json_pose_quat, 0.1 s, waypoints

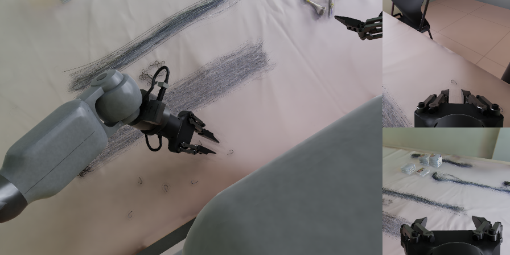R 299 -454 226, 76 29 -58, 37 -93 1, 89. L 212 -101 27, -55 -49 -68, -66 75 0, 25. Camera 116 17 1091, 15 -9 -98, -52 -85 0
{"right": {"position": [0.299, -0.454, 0.226], "rotation": [0.080, -0.873, -0.168, -0.451], "gripper": 0.089}, "left": {"position": [0.212, -0.101, 0.027], "rotation": [0.376, 0.322, -0.857, 0.142], "gripper": 0.025}}

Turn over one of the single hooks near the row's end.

{"left": {"position": [0.196, -0.113, 0.029], "rotation": [0.403, 0.422, -0.782, 0.221], "gripper": 0.026}}
